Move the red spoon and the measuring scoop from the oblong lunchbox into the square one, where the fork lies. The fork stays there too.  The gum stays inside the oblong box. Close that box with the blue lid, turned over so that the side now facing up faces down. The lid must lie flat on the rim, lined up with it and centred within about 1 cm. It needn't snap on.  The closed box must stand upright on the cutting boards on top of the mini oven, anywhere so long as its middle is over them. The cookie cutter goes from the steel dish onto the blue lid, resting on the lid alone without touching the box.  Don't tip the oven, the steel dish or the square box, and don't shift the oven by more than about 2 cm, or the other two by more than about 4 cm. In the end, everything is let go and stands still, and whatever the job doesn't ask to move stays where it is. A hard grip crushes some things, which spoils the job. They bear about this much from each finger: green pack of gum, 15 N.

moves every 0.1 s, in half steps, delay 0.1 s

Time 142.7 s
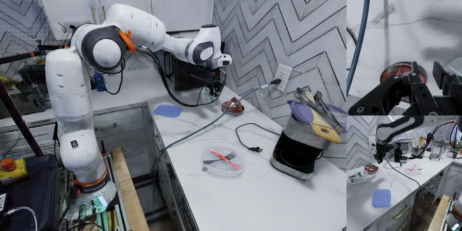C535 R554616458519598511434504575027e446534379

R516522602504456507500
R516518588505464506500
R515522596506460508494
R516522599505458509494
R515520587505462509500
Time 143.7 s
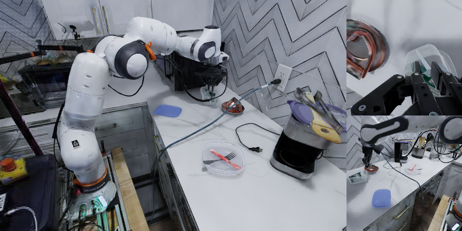C535 R554621483512598516409504542021e458545390

R517514547505482506500
R516512541505484506500
R515512539505484506500
R513512538505484506500
R513512538505484506500
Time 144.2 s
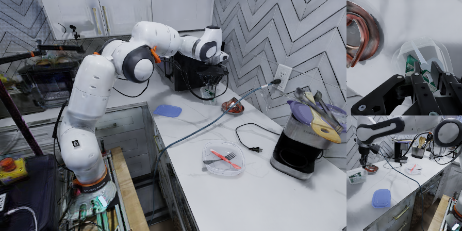C535 R554621488510598517406503535021e461549393

R512514537504484504500
R512514532504488504500
R511512526504490504500
R513510521504492504500
R513510516504494504500
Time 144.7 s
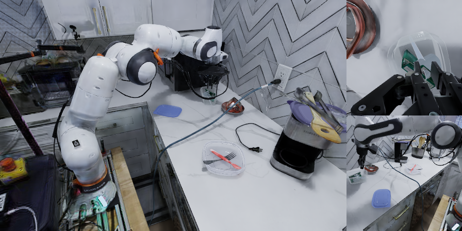C535 R554622491508598518405503531021e462551395

R512510514504494504500
R512510514504496504500
R511508512504496504500
R508504512504498504500
R505500506
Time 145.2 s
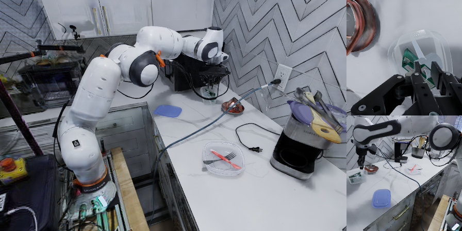C535 R556624492507598518404502529021e464553396

R502498504
R498496501
R496496500
R495498498
R496500497
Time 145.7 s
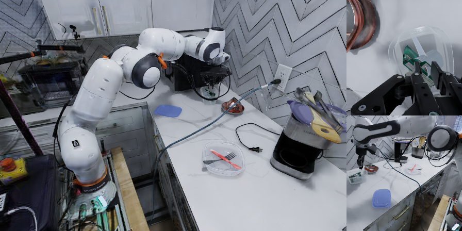C535 R556623493506598520404500528021e465554396

R497500495
R497500495
R497500495
R497500495
R497500495
R497500495
R497500495
R496500496
R496500497
R496500497
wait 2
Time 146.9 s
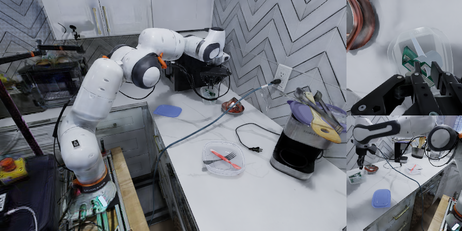C535 R556623493506598520404500528021e465554396

hold
hold
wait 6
R504526503496496504500
R504554503488494511500
R504574503484492513500
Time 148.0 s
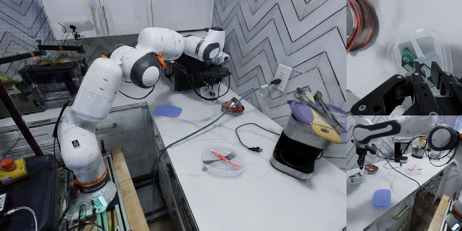C535 R555625491504598518404498528021e466555396

R512582510486490512500
R519562515489492505500
R521554514492492502500
R518544513495494498500
R516536510495494498500
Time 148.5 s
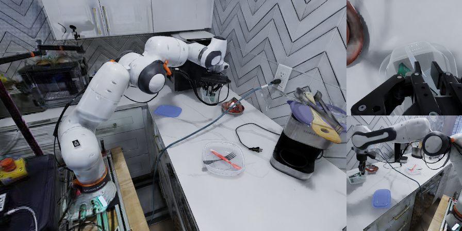C535 R554637492497599513404493527021e469561400

R516534510496494497500
R517532512496494496500
R519530511497494495500
R520526512497496495500
R521524514499496494500
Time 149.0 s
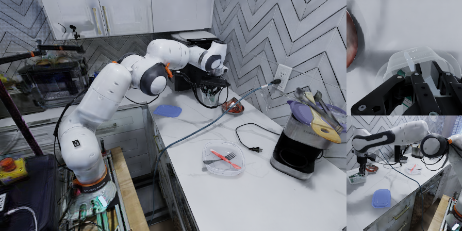C535 R553641492495599512404492526021e470563400

R521526514499496494500
R521528514499496494500
R520526512499496494500
R519520511497496495500
R516514510496496493500
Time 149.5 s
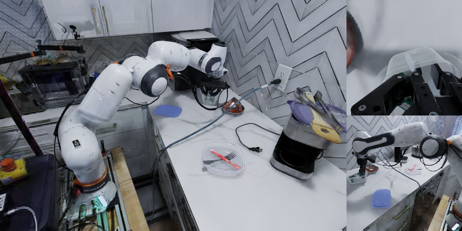C535 R554644492495599512404492526021e471564401

R516510510498496492500
R517508512498496492500
R518508509499496494500
R515510508498496496500
R513508507
